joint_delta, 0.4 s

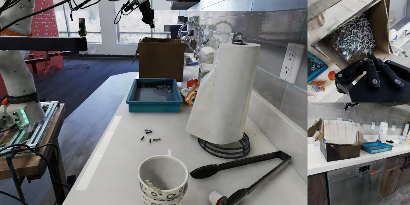R joints 1 21 30 -82 -14 130 79, 710 332 352, 43 22 -87, 63 62 47, 5. Camera 383 -968 380, 23 89 -39, 97 -25 0

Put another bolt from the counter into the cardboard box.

R503515497538488464497495
